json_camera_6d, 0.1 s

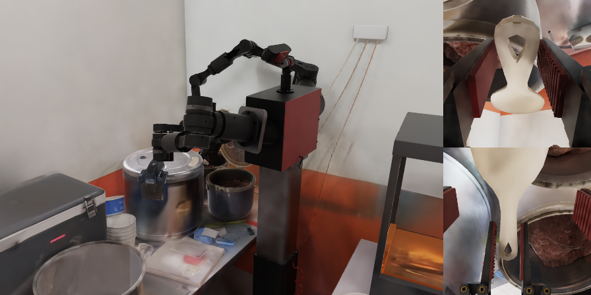R -111 -3 2153, 8 98 20, 92 -15 36, 84. L -90 79 2103, -22 52 82, -93 13 -33, 33. Camera 1045, 0 -94 -34
{"right": {"position": [-0.111, -0.003, 2.153], "rotation": [-0.377, -0.152, 0.914, 0.923, -0.150, 0.355], "gripper": 0.084}, "left": {"position": [-0.090, 0.079, 2.103], "rotation": [0.281, 0.841, -0.461, -0.934, 0.129, -0.334], "gripper": 0.033}}

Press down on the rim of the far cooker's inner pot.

{"right": {"position": [-0.112, -0.008, 2.161], "rotation": [-0.382, -0.165, 0.909, 0.920, -0.161, 0.358], "gripper": 0.086}, "left": {"position": [-0.089, 0.079, 2.103], "rotation": [0.282, 0.841, -0.462, -0.934, 0.130, -0.334], "gripper": 0.000}}
